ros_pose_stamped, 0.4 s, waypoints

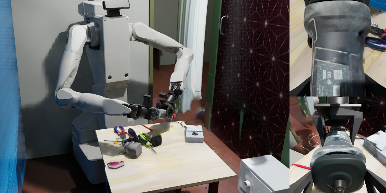R 487 64 166, -38 84 -38, 91 41 0, 72. L 448 148 126, 33 -75 -57, -91 -40 1, 64. Camera 1925 -765 881, -83 45 -34, 48 88 0
right_pose: {position: {x: 0.4868, y: 0.0640, z: 0.1659}, orientation: {x: -0.452, y: -0.699, z: -0.302, w: 0.465}}
right_gripper: {position: 0.0716}
left_pose: {position: {x: 0.4476, y: 0.1477, z: 0.1263}, orientation: {x: 0.744, y: -0.483, z: 0.386, w: 0.255}}
left_gripper: {position: 0.0636}

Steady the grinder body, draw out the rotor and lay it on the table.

right_pose: {position: {x: 0.5085, y: 0.0300, z: 0.1743}, orientation: {x: -0.465, y: -0.698, z: -0.304, w: 0.452}}
right_gripper: {position: 0.0311}
left_pose: {position: {x: 0.4433, y: 0.1677, z: 0.1053}, orientation: {x: 0.761, y: -0.485, z: 0.361, w: 0.236}}
left_gripper: {position: 0.0228}
